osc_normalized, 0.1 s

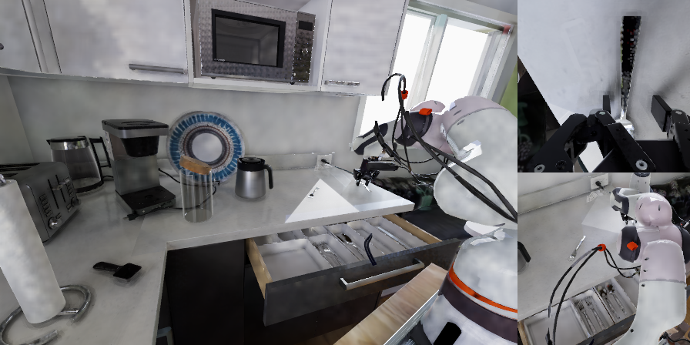R 623 -558 12, 18 -10 -98, 46 89 -1, 50. Camera -39 530 437, 82 -48 -32, -49 -87 4

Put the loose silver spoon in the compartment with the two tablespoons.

[0.002, 0.000, -0.002, -0.001, -0.003, -0.001, 0.77]
